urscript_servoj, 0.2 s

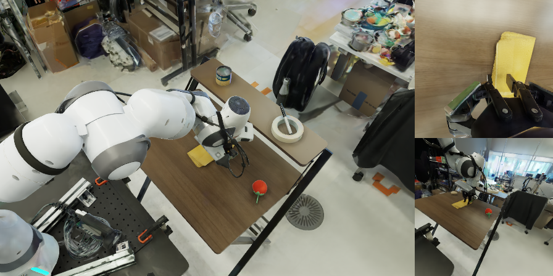R joints -16 60 15 -84 -2 141 -12, 690 7 34, -2 22 -97, -9 97 23, 36. Camera 217 -528 1094, 37 47 -80, 78 -62 0
servoj([-0.2766, 1.0552, 0.2700, -1.4677, -0.0285, 2.4632, -0.2151])
rq_move(153)

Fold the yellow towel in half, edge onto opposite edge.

servoj([-0.3091, 0.9333, 0.2825, -1.5595, -0.0163, 2.4299, -0.2222])
rq_move(39)
